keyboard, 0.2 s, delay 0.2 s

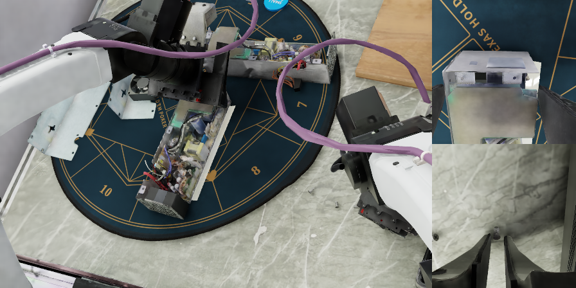R 44 686 231, 16 97 19, 80 -1 -60, 12. L -237 648 480, 16 89 42, 93 1 -36, 86. Camera 701, -27 83 48, 95 31 0

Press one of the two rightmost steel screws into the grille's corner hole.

R> r25 s1 x12
